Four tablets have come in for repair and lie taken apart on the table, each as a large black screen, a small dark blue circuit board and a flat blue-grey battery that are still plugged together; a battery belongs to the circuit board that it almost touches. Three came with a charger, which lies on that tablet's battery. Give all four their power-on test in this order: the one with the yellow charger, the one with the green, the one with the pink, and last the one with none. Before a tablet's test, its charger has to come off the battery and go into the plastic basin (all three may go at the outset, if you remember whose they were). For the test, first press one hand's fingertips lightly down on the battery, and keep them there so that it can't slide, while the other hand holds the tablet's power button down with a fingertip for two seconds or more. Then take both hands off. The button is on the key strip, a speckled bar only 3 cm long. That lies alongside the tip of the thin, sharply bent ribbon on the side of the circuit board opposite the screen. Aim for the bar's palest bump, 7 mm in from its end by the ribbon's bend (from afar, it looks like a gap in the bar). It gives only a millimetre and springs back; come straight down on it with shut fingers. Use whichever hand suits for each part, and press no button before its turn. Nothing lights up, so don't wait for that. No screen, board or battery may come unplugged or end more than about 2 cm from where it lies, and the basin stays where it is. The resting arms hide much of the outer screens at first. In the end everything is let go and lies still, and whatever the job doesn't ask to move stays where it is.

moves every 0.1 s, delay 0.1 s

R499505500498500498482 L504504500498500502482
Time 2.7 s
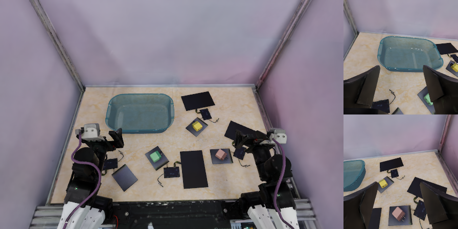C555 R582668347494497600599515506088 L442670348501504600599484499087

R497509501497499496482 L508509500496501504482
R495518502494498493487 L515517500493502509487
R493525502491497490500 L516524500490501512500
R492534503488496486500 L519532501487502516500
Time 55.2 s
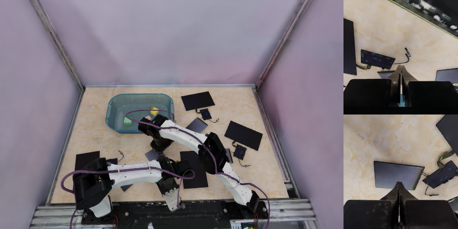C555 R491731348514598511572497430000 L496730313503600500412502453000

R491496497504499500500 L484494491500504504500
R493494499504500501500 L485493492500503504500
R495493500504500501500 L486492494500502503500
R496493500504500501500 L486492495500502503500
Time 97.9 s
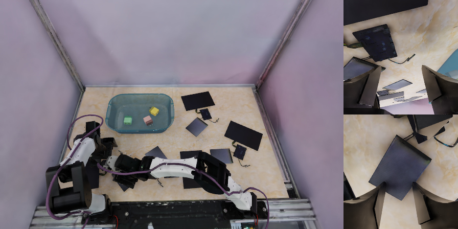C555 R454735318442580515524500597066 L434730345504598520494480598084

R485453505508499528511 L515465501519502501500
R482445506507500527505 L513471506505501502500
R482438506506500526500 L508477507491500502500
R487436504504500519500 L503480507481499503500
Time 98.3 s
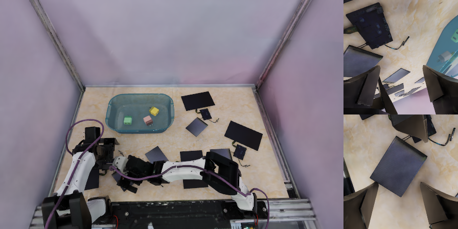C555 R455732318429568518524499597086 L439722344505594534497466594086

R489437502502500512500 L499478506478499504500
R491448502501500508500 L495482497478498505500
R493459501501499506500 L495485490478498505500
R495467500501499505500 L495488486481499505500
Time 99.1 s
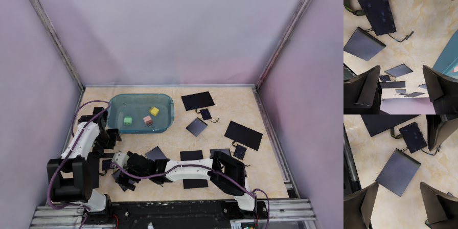C555 R454722319424562520525499597086 L441717347503600501497499600086

R494476500501499505500 L495491495499500503500
R496488500500499503500 L495491497499500503500
R499501498 L495491498
R501508498 L495492499
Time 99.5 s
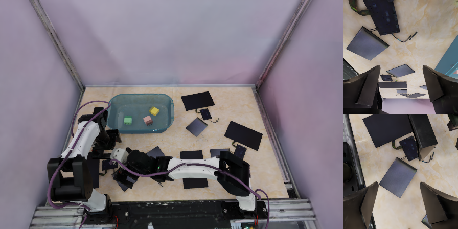C555 R452713319420557521525499597086 L440717346503600499497501600086

R501508499 L497494500
R501508499 L498497499
R501508499 L499498500
R501508500 L500498501
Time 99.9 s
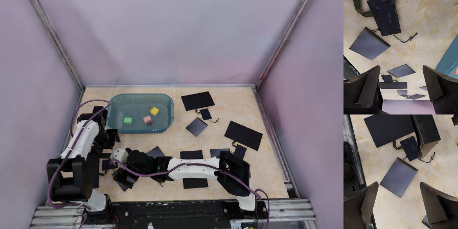C555 R452713319420557520524500597086 L439716345501600498497502600086

R501507500 L500498502
R501507500 L500498502
R501507500
R501507500
R501507500
R501507500
R501506500
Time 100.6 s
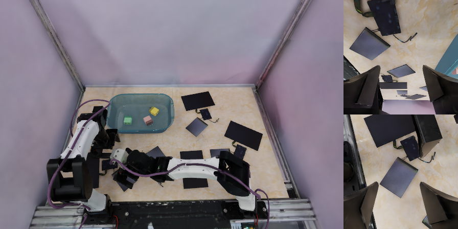C555 R452714319420557520524500597086 L439715346500600498497502600086

R501503500
hold
hold
hold
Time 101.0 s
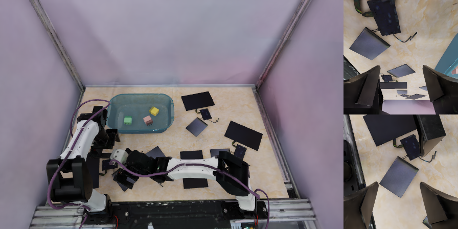C555 R452715319421558519524500597086 L439715346500600498497502600086

hold
hold
hold
hold
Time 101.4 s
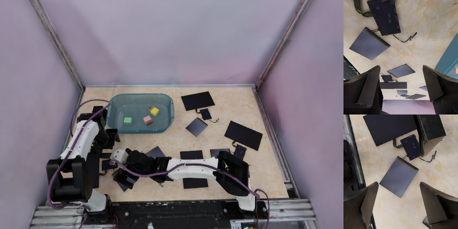C555 R452715319421558519524500597086 L439715346500600498497502600086

hold
hold
hold
hold
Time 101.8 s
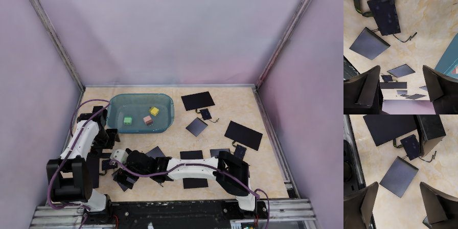C555 R452715319421558519524500597086 L439715346500600498497502600086

hold
hold
hold
hold
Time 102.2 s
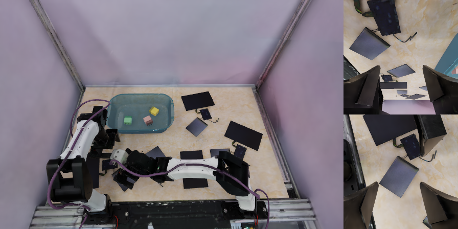C555 R452715319421558519524500597086 L439715346500600498497502600086

done
